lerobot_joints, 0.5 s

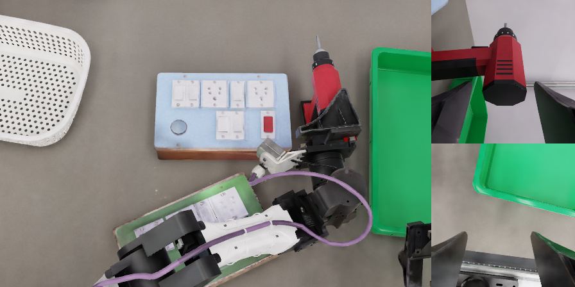R joints -28 37 41 -57 -23 -29, 171 -340 148, 65 8 -75, 13 -99 0, 81. L joints -64 155 117 39 -73 -88, 419 -214 133, 99 14 0, 1 -1 100, 79. Camera -4 0 962, 39 -1 -92, 1 -100 2
{"right_j1.pos": -28.4, "right_j2.pos": 36.9, "right_j3.pos": 40.9, "right_j4.pos": -57.4, "right_j5.pos": -22.8, "right_j6.pos": -28.6, "right_grip.pos": 93, "left_j1.pos": -64.0, "left_j2.pos": 154.7, "left_j3.pos": 117.0, "left_j4.pos": 39.3, "left_j5.pos": -72.7, "left_j6.pos": -87.9, "left_grip.pos": 92}

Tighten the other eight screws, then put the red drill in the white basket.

{"right_j1.pos": -28.4, "right_j2.pos": 36.9, "right_j3.pos": 40.8, "right_j4.pos": -57.4, "right_j5.pos": -22.8, "right_j6.pos": -28.6, "right_grip.pos": 93, "left_j1.pos": -63.9, "left_j2.pos": 154.6, "left_j3.pos": 117.0, "left_j4.pos": 39.6, "left_j5.pos": -72.6, "left_j6.pos": -87.6, "left_grip.pos": 88}
